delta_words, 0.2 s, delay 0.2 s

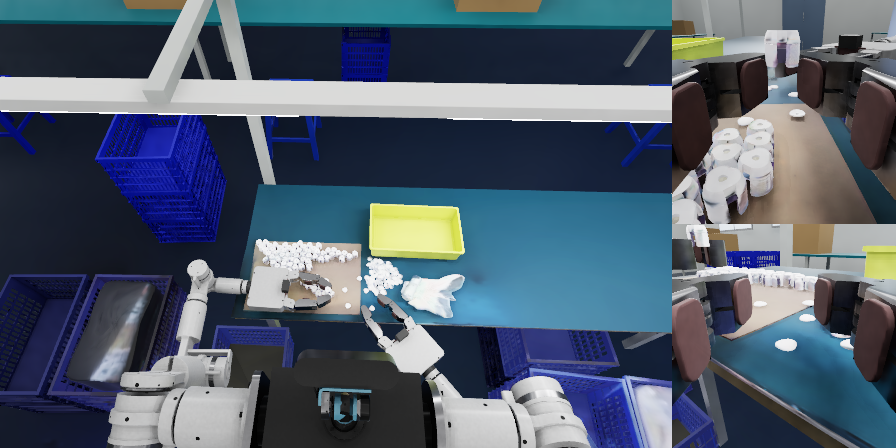R 111 1288 513, -59 3 81, 81 4 58, 62. L -36 1261 542, 100 1 -7, -7 3 -100, 25. Camera 1332, -1 83 55, 100 1 0

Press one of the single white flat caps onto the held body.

R right 1 down 14 away 1 close 21 L right 2 near 2 tipaway 0 close 1
